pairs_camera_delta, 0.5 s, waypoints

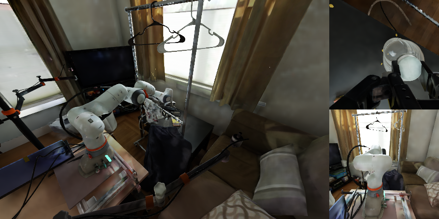R 24 105 1345, -7 91 40, -97 -15 19, 29. Camera 1068, 0 -82 -57

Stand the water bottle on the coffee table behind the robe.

position x=-1 y=-4 z=-3 rotation rx=-0.2 ry=-0.3 rz=-0.2 grip=-29
